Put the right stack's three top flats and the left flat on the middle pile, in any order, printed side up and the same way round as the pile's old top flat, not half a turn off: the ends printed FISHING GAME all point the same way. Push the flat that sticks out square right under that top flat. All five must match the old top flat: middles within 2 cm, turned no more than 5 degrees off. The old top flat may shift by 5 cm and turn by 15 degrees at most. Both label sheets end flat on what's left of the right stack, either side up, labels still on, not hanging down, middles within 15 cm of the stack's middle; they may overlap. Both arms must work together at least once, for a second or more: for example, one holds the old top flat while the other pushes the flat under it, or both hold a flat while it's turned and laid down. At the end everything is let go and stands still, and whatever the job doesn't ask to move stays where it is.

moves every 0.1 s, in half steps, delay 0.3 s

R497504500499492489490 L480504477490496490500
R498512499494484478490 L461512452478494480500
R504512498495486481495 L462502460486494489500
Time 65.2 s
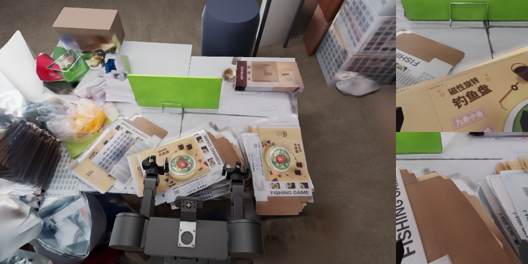C560 R558815382504536593600501496099e564813261 L448815389505536593600500494099e429813269

R510512500494488478490 L459502455486492489500
R503514500494484472490 L454506449479492481500
R502512501496486479494 L458502457486492489500
R507512501496486479490 L456504458485492490500
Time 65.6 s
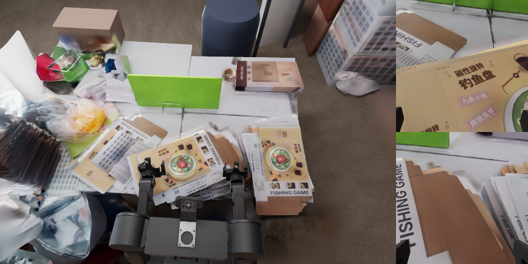C560 R557816381500538593600491504087e569812261 L443817383508546589599487498099e429813265

R503516502494484475490 L458506450479494481500
R506514502496488479494 L456502458487494490500
R506512502496488479490 L453510456485492490500
R503516500493482474490 L458516450478492483500
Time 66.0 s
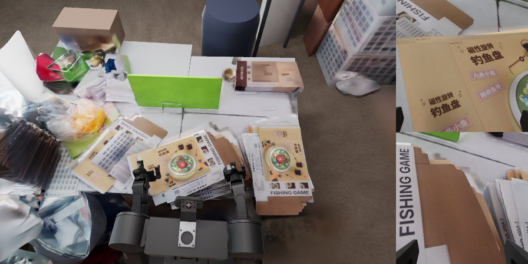C560 R555817381495541591596477515070e575810262 L437818375512556582596474504099e427812260

R507512501495486481495 L456512458485492490500
R513508503496490482490 L463514463486494492500
R504512501496490482489 L471516465487496487500
R506512502496490482494 L464516464486494492500
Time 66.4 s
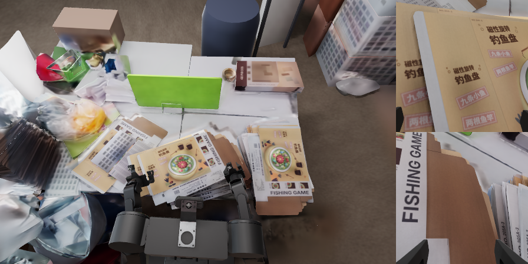C560 R554819381492544589590465526057e581808264 L429820366515564575593465512099e425810255

R509510502497492485500 L467518467487496495500
R509508502497494488500 L481510482494498495500
R507510501496488482492 L486508489
R504514501494482472492 L493508492
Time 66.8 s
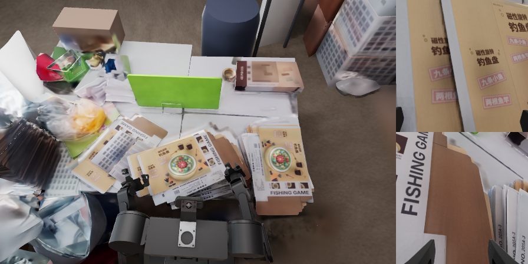C560 R554820381490547588584457532045e586806266 L424823360518569570589458519099e423809251

R509514502493480467488 L495508493
R506512502495480468493 L495508493
R504512501493478469489 L495508493
R506514499492478468493 L497504495
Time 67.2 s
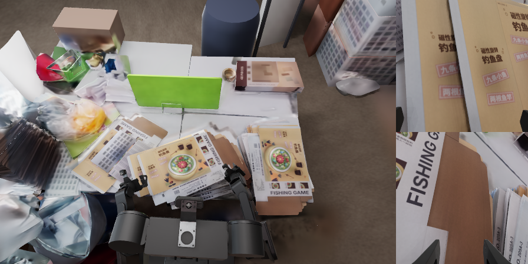C560 R553822381488551585574447542035e591804269 L423823359519569570588457520099e423808250

R510510503493480467489 L497502498
R508510503493480469493
R506510502493478469490
R507510501493478467494
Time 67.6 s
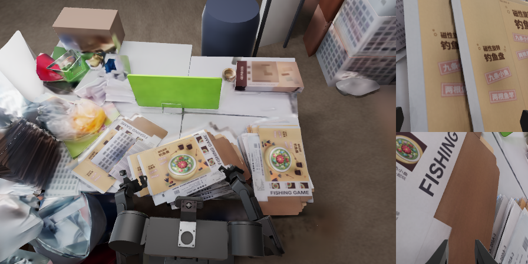C560 R552823380487557581556437553022e597800274 L423823358519570569588457520099e422808249

R509510502493480467489
R506508502493480469494
R509504502496488482500
R513502503501498493500
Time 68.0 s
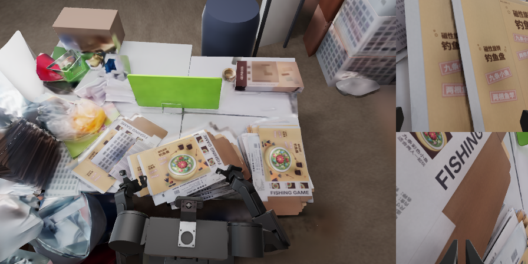C560 R551825380487563576532430564007e602795280 L422823358518570569588457520099e422808249

R513504500
R510506497
R510506497
R510506497
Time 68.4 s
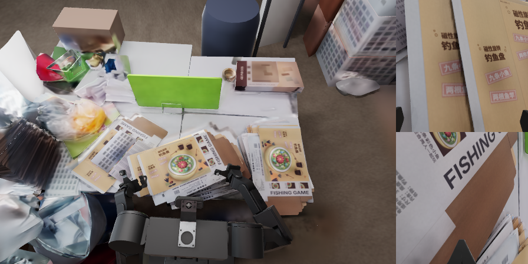C560 R551825381489567574518428567000e604793285 L422823358518570569588457520099e422808249

R508506499
R507504501
R503504500
hold
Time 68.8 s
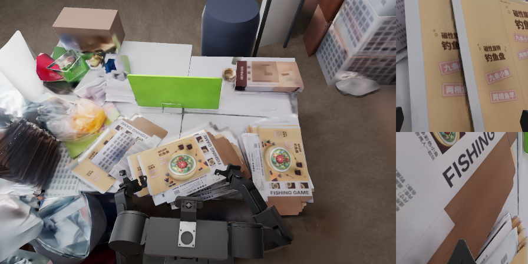C560 R551825381490567574517428567000e605792285 L422823358518570569588457520099e422808249

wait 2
L501520498
L502538497
L505550494
L508546496
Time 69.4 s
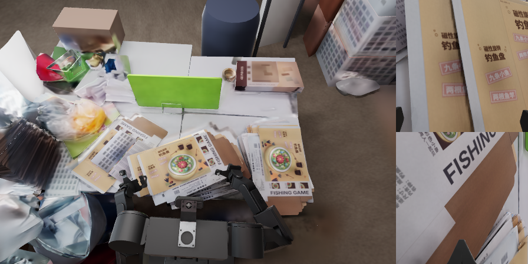C560 R552826381490567574517428567000e605792285 L422823358518570569588457519099e422808249

L519528505
L529516508
L539506512
L540504514
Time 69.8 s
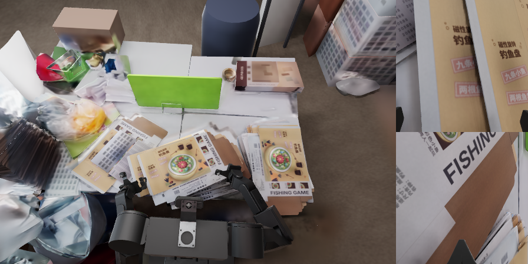C560 R552826381490567574517428567000e605792285 L421829358517570569589458520099e422807248

L542500518
L541494522
L540492521
L536494518
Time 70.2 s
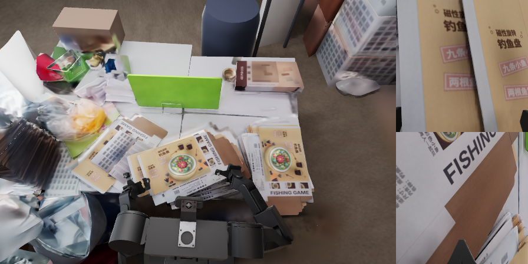C560 R552826381490567574517428567000e605792285 L426832358517572567589459521099e425808248

L532494517
L525494514
L525492514
L527494514
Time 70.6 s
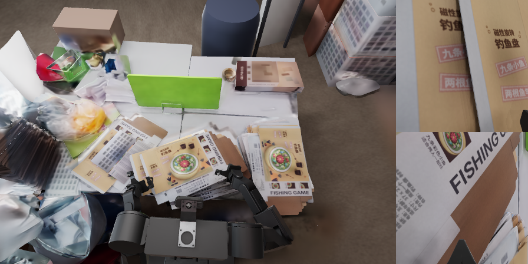C560 R552826381490567574517428567000e605792285 L430833360517572567588459521099e427810250

L530494516
L530494516
L525492514
L520494510
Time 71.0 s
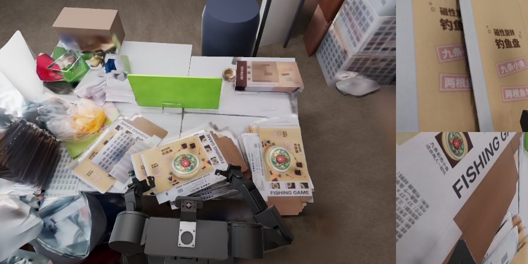C560 R552826381490567574517428567000e605792285 L432833361517572567588459522099e428810251

L515494510
L515494510
L515494510
L515492510
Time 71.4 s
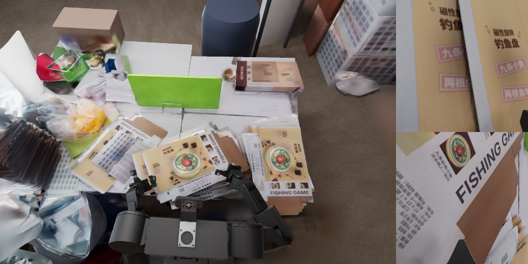C560 R552826381490567574517428567000e605792285 L433833362518572567588458521099e430811252

L512494507
L505496504
hold
hold
R509518502
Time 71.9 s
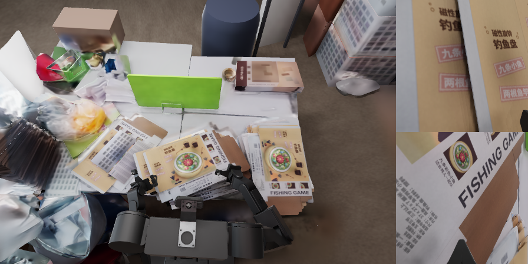C560 R552826381490567574517428567000e605792285 L435832362518571568588458521099e431811253

R519534505500504500500
R517546498496506499500
R503548492
R491538493 L502500501
R488532493 L503500502
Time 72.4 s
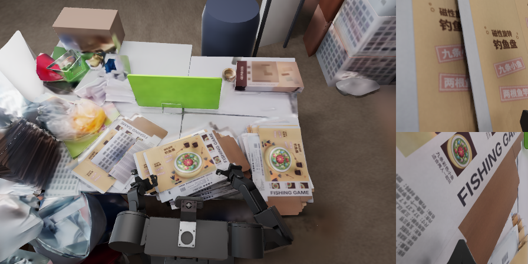C560 R554829382491566575518427566000e605792285 L435832363518571568588458521099e431811253

R482526494 L504500501
R475524493 L504500501
R465522486
R458522480
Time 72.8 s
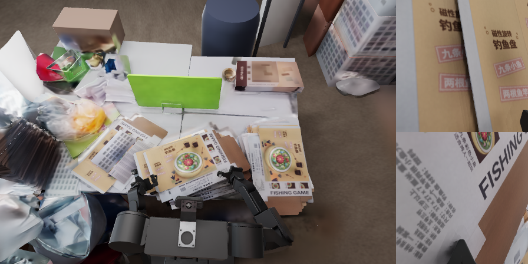C560 R556834382493566575517427566000e605793284 L435832363518571568588458521099e431811253

R448520475495498503500
R441520472493496505500 L503502500
R436520468494494508500 L504502501
R441520469495496506500
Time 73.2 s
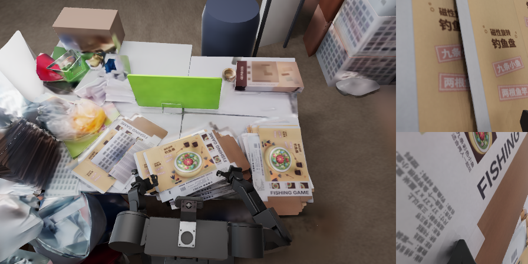C560 R556834382496565576518426564000e603794284 L435832363518571568588458521099e431811253

R443520468493496505500
R441520469493496505500
R441520469493496505500 L504500501
R439520468495494506500
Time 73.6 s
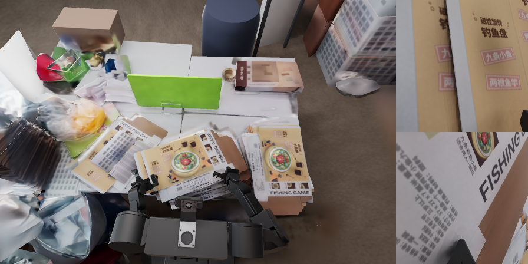C560 R551834381495565576518425564000e601796283 L436832363518571568588458521099e431811253

R440520466495494506500 Le490498503
R443520468493496505500 Le490498503
R443520468492496507500
R442520467492496507500 L500500500
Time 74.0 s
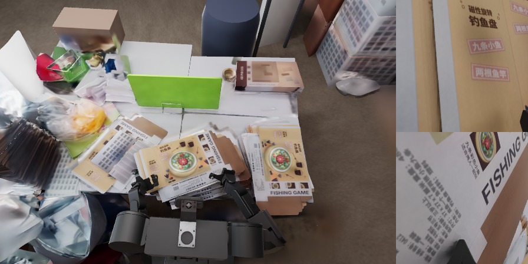C560 R545834378495564576518425564000e598798283 L436832363518571568588457522099e431811253

R443520466493496505500 L500500500
R442520467493496505500
R449502471493496505500
R458488472493494505500
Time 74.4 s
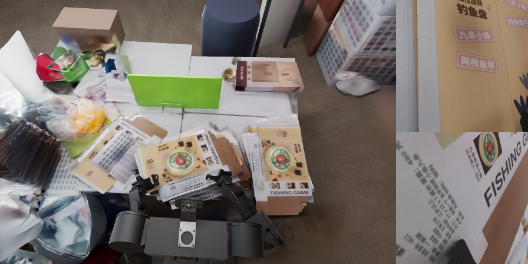C560 R541834376495564576519425564000e596800282 L437832363518571568588457521099e431811253

R465476480496496505500
R475470490498498506500
R478466498501498508500
R484466505502500507500
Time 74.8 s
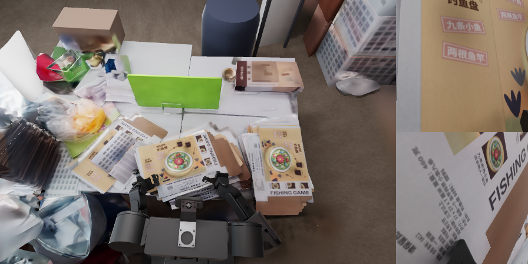C560 R537834373495567574517427566000e593801282 L437832363518571568588457521099e431811254

R489466507503500505500
R490466510505500507500
R490464510505500507500
R494466508
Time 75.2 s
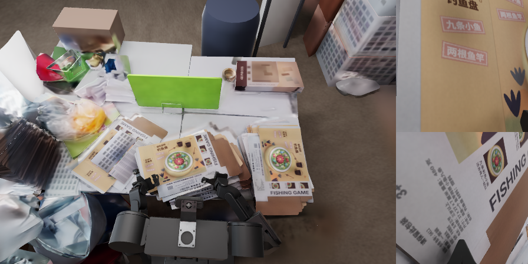C560 R535832371494568573516429568000e594801282 L437832363518571568588457521099e431811254

R494470508
R493476509
R491482508
R492484507
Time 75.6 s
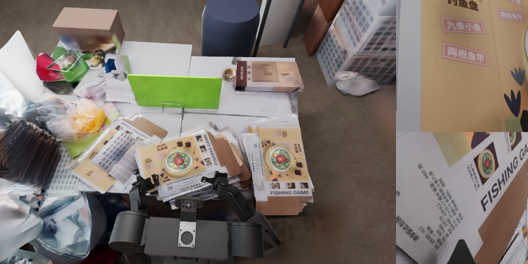C560 R534829371493568573517429568000e594801282 L437832363518571568588457521099e431811254

R492484507
R492484507
R495486506
R496492505
R496496502
